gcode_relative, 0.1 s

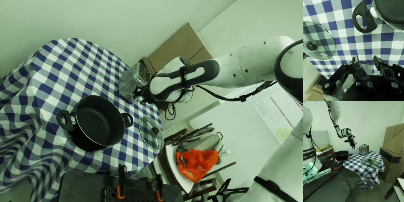R 567 -9 178, 18 -18 -97, 28 95 -13, 45. Camera 3 490 621, 63 -63 -45, -15 -67 73

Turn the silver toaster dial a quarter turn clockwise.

G91 G1 X10.2 Y-2.3 Z-2.6 A-1.1 B-0.4 C0.3 S44.4
